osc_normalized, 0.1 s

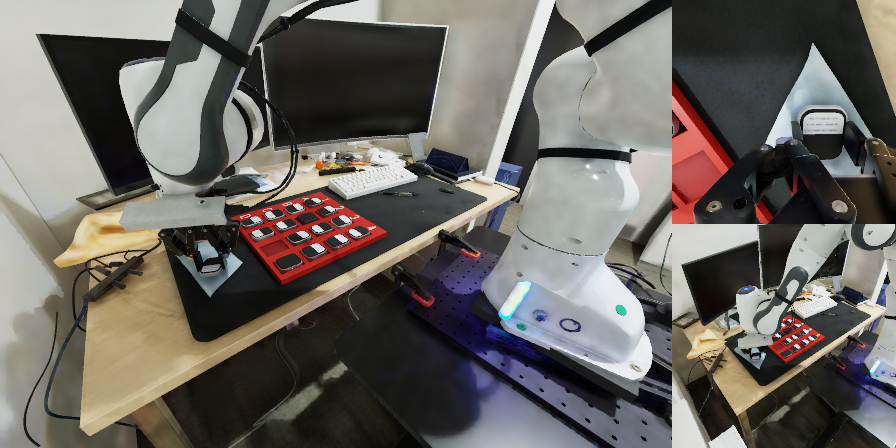R 463 367 27, 1 0 -100, 58 81 1, 41. Camera -3 475 368, 61 -60 -52, -70 -72 1

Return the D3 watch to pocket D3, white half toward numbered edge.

[-0.006, -0.025, 0.023, 0.000, 0.002, 0.117, 0.38]
